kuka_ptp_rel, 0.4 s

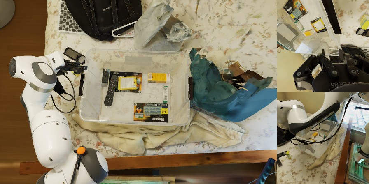R joints 40 26 -11 -95 -37 114 71, 643 217 320, 31 -55 -78, 46 80 -38, 48. Camera 251 -68 1423, 24 1 -97, 3 -100 0

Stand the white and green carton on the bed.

PTP_REL {A1 -8.24, A2 -1.65, A3 -0.75, A4 -3.86, A5 5.19, A6 0.42, A7 -14.51}
GRIP(47.8)
